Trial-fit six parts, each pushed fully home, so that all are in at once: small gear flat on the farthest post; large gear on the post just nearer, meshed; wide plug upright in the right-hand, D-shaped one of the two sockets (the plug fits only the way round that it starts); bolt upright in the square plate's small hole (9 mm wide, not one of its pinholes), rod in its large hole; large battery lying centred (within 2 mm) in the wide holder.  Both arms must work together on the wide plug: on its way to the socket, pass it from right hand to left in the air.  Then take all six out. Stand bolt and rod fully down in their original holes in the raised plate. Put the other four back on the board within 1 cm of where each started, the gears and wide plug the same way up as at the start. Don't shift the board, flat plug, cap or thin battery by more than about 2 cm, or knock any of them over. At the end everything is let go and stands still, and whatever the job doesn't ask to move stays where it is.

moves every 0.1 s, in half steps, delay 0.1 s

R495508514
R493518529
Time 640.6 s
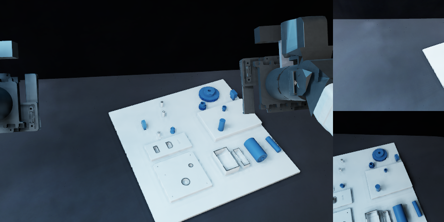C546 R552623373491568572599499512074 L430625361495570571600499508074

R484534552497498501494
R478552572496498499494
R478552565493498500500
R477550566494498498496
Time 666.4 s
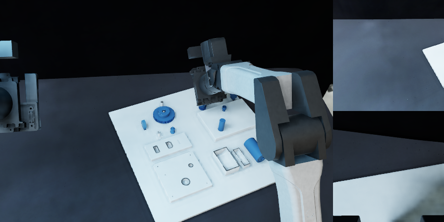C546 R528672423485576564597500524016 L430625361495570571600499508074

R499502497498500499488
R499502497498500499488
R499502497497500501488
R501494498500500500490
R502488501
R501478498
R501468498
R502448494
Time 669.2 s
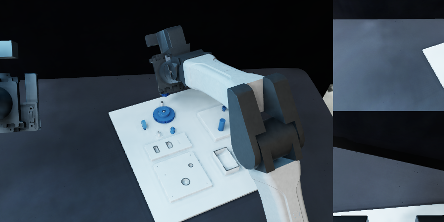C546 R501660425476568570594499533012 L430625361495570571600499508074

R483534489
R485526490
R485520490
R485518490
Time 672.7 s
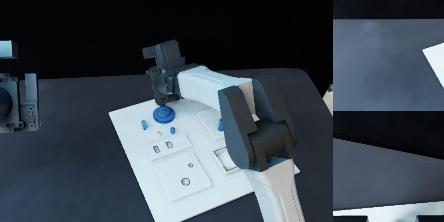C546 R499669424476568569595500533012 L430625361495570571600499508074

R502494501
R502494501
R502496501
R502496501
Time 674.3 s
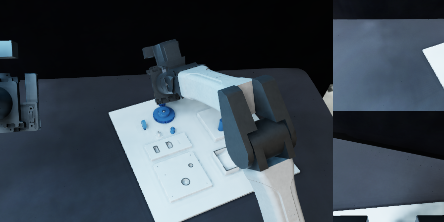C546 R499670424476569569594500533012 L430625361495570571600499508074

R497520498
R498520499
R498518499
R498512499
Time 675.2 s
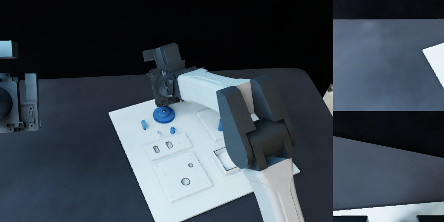C546 R499672424476568569594500533012 L430625361495570571600499508074

R499504497
R499504497
R499504497
R499504497
R502504497
R501500498
R502496501
R500496500500500500514
R500496500500500500512
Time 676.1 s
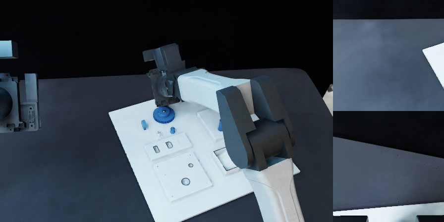C546 R499672425476568569594500533012 L430625361495570571600499508074

R500494500500500500511
R501492498
R501492498
R501490498
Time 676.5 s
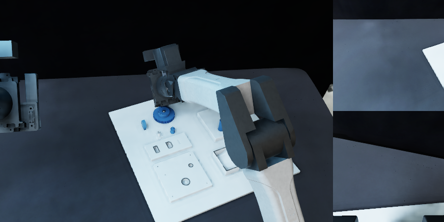C546 R499672425476567570594500533022 L430625361495570571600499508074

R499480497
R499472497
R499442497
R502412497
R521380490496502499500
R538358483496504499500
R566380467491508499500
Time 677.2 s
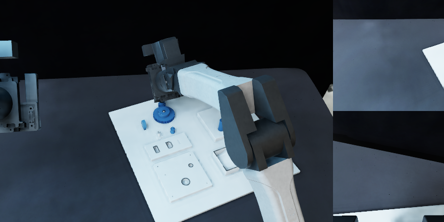C546 R499667425476569569594500533022 L430625361495570571600499508074

R591398458489512498500
R604416454489512498500
R580440457489510498500
R574460451485508497505
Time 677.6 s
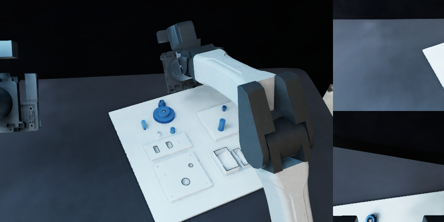C546 R510658423481571568596500527022 L430625361495570571600499508074

R572464447485506497505
R585464439482506498500
R571452452489506498500
R574442458493506500500
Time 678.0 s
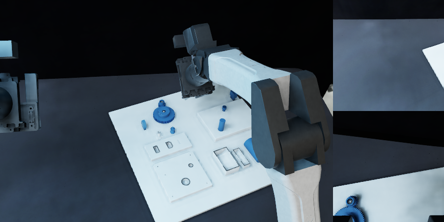C546 R521660418486577562597500522028 L430625361495570571600499508074

R574442456494506498500
R574448448491506499500
R564450456491504499500
R554454459493504500500
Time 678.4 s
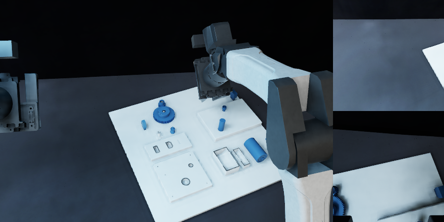C546 R532659414490580559598500517028 L430625361495570571600499508074

R546460461494502498500
R541462458494502498500
R537458463
R534454468497500501500
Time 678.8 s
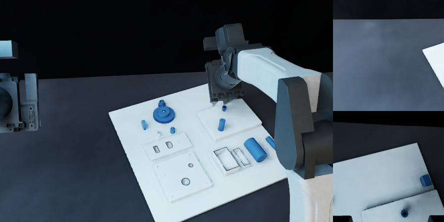C546 R538660412492582556599499515028 L430625361495570571600499508074

R525452474
R522452474
R519454472500500500500
R522456471
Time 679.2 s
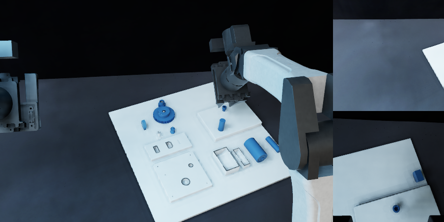C546 R542661410493583555599499514028 L430625361495570571600499508074

R522456474500502500500
R521454476
R516452480
R512450479
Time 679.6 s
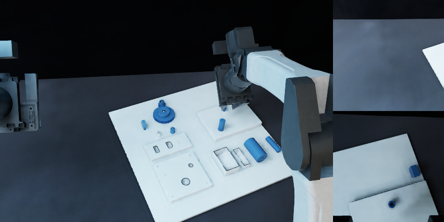C546 R544661409494584554599499513028 L430625361495570571600499508074

R508450481
R508450481
R508450481
R508450481
R507454486
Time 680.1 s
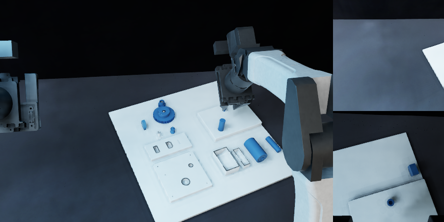C546 R544660408494584554599499513028 L430625361495570571600499508074

R505468489
R502488494
R501502496
R500506500
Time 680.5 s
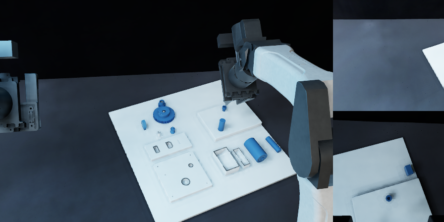C546 R545655407493583556599499513028 L430625361495570571600499508074

R501504503
R499502504
R498502506
R498502506
R498502506
R499502504
R499502504
R499502504
R498512521
R495522535
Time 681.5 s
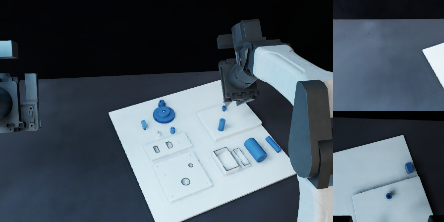C546 R545655406493583555599499514028 L430625361495570571600499508074

R491540552
R493554553
R494548542
R495544533
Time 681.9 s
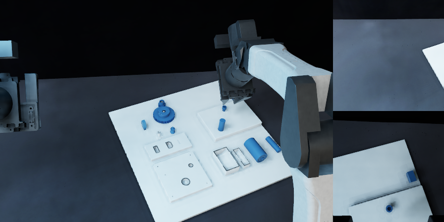C546 R544660412493584554599499514028 L430625361495570571600499508074

R496532531
R495530533508500503500
R495532533506500502500
R496530527
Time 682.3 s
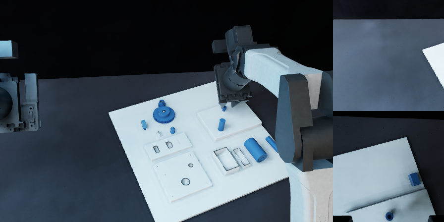C546 R544665414493585553599499514028 L430625361495570571600499508074

R496526524
R496520524506500502500
R496520527509500501500
R496524524506500502500
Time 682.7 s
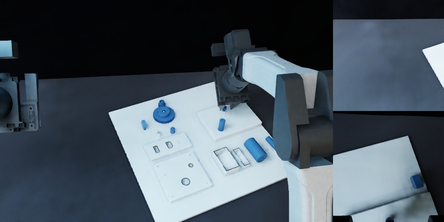C546 R544667415493585553599499514028 L430625361495570571600499508074

R497528522
R498526518
R497520515
R497514515
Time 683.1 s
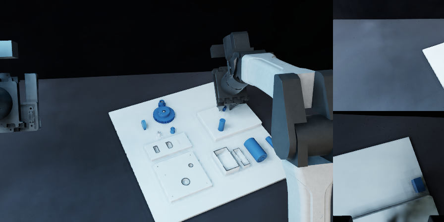C546 R544670416493584553599499514028 L430625361495570571600499508074

R497510515
R497510515
R498510513
R498510511
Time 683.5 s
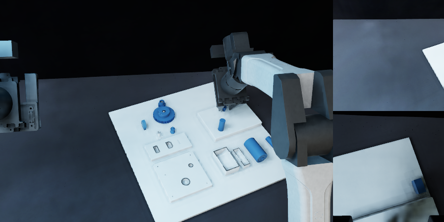C546 R543670417493584554599500514028 L430625361495570571600499508074

R500508507
R501504503
hold
hold
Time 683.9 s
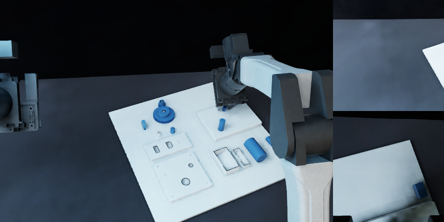C546 R543671418493583555599500514028 L430625361495570571600499508074

hold
hold
R499502497500500500472
R499502497500500500472
R499502497500500500486
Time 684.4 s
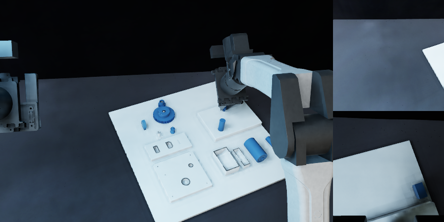C546 R543671418492583555599500514012 L430625361495570571600499508074

R501502498500500500491
R501502498498500499491
R501502498498500499491
R501496498
R501490498
R501482498
R501476498
R501466498
R501456498
R501434498
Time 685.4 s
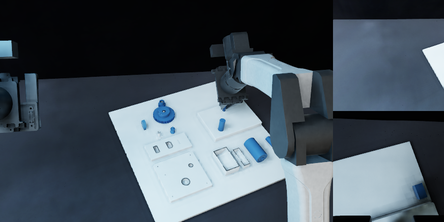C546 R543670419492583555599500514009 L430625361495570571600499508074

R502414497
R497386486
R493370471498498499491
R481398436491492496491
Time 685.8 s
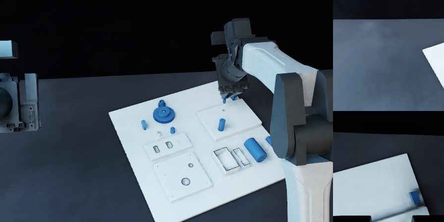C546 R543660421492582556599500514009 L430625361495570571600499508074

R465422409488486497491
R455442392486482495491
R458462409488484497491
R455476409486482495491
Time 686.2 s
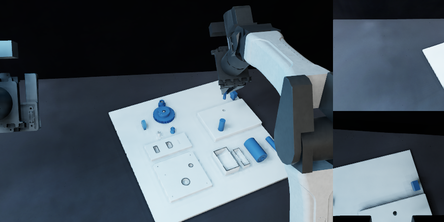C546 R540652413491584553598500518009 L430625361495570571600499508074

R456482408486482495491
R454482394485480494491
R462472414491482496491
R460466417492482497491
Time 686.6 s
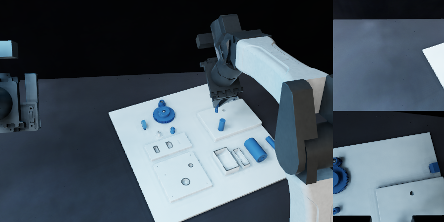C546 R533653402488588546597499525009 L430625361495570571600499508074

R462468414492482497491
R458474399491480496491
R464476415491482496491
R464476415491482496491
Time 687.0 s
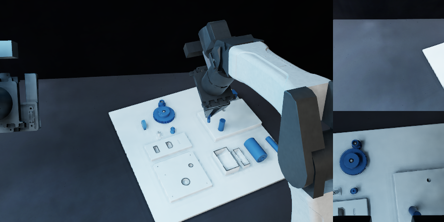C546 R527653392486589543595499533009 L430625361495570571600499508074

R465476413491482496491
R460480395489480495491
R469478414491484496491
R473494422491486496491
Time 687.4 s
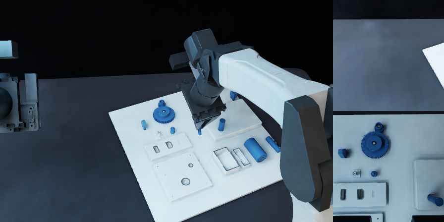C546 R521653382484591538591499541009 L430625361495570571600499508074

R477512427492490497491
R485512437492492497491
R485516458
R487512487505498503491
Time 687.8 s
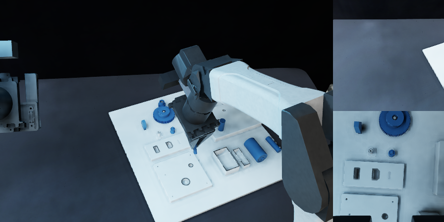C546 R518658373485594530588500547009 L430625361495570571600499508074

R492508494507500504491
R491510496507500504491
R487506501508500506491
R487510501508500506491
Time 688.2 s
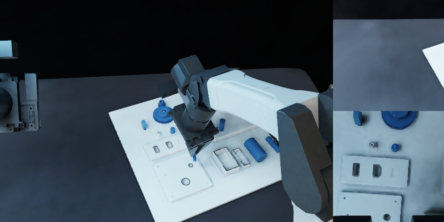C546 R519663371485594529588500547009 L430625361495570571600499508074

R488508499507500504491
R488502499507500504491
R487500501505500503491
R488502499
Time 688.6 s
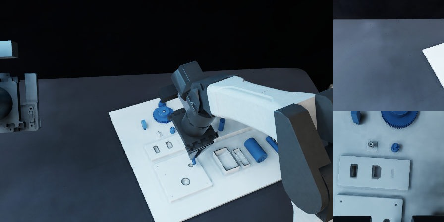C546 R518666372484594531588500547009 L430625361495570571600499508074

R489506498
R492514494
R493512493
R493508493
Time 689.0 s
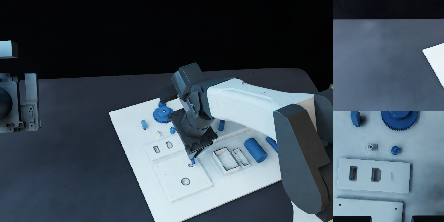C546 R518667372483593532588500547009 L430625361495570571600499508074

R492504494
R493504493
R494504491
R494504491
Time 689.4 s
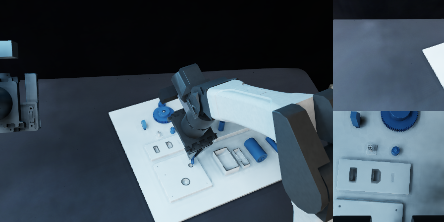C546 R518667373483593533588500547009 L430625361495570571600499508074

R494504491
R493502493
R496502495
hold
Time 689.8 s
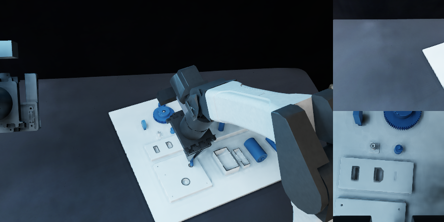C546 R517668372483593532588500547009 L430625361495570571600499508074

hold
hold
R503502499
R506506499
R504508501
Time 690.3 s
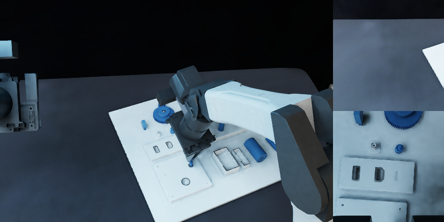C546 R517668371483593532588500547009 L430625361495570571600499508074

R503510502
R503506507
R503508507
R501508506
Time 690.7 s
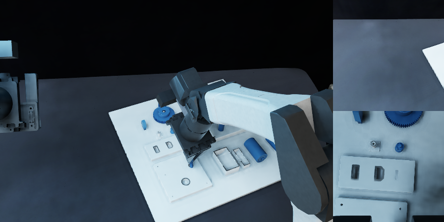C546 R517669371483593532588500547009 L430625361495570571600499508074

R501510506
R501510506
R501510506
R502510504
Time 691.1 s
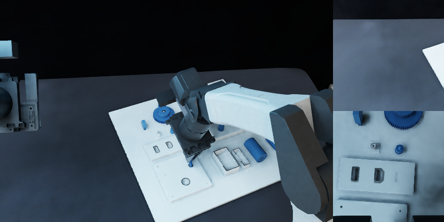C546 R517669372482593533588500547009 L430625361495570571600499508074

R502510504
R503510502
R503508499
R503504499
